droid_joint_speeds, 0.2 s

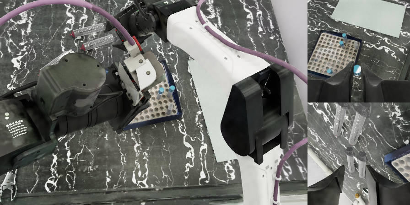R joints 32 132 115 -38 -4 78, 475 39 108, 46 35 -82, -56 -60 -57, 36. L joints -53 75 55 -2 6 2, 241 -34 228, 48 -79 -38, -85 -52 0, 14. Camera 23 15 703, 41 -13 -90, 1 -99 14

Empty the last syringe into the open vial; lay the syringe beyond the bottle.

[-0.22, -1.14, -1.23, 0.31, -0.18, -1.22, 0.60, 0.04, 0.06, -0.11, 0.65, 0.30, 0.10, 1.00]
